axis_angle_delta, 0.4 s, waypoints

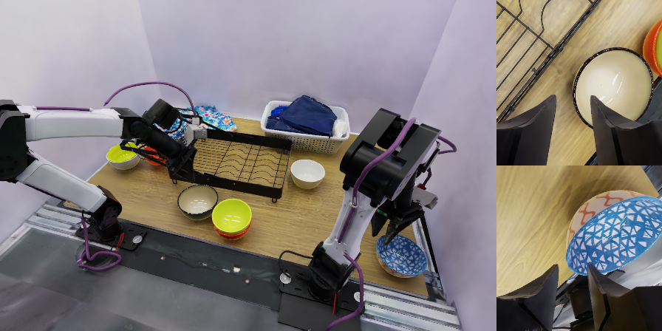R 157 -445 68, -25 -16 -96, -72 -63 29, 33. L 203 127 104, 29 -59 -75, -73 -64 22, 39. Camera -330 -207 652, 74 20 -65, 27 -96 0

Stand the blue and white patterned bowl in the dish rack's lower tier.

right position: 0.3 -0.8 -2.3; rotation: -0.34 -0.91 0.24 1.5; gripper: 3.5
left position: 0.0 0.0 0.0; rotation: 0.20 -0.49 0.85 0.9; gripper: 3.8
